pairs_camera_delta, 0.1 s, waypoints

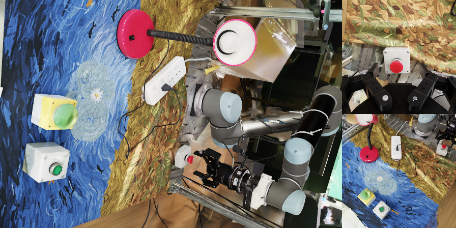R 92 186 1115, -79 -24 56, -1 -91 -41, 82. Camera 623, 79 24 -56

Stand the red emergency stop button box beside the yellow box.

position x=+9 y=+0 z=+12 rotation rx=+0.5 ry=+0.0 rz=-0.3 grip=+1
